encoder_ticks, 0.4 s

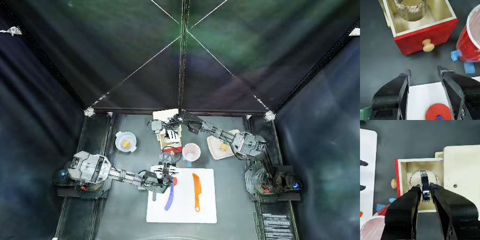R joints -27 32 -30 14 70 -40, 210 65 160, -7 37 -93, 98 19 0, 10. L joints -9 18 12 47 72 -116, 85 59 103, 70 -4 -71, -7 -100 0, 39. Camera -165 8 1134, 44 -1 -90, 2 -100 2
1737,2410,1703,2210,2850,1597,10,1946,2255,2186,2584,2862,726,39

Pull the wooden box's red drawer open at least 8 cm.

1740,2428,1793,2223,2752,1563,0,1946,2255,2186,2584,2862,726,40
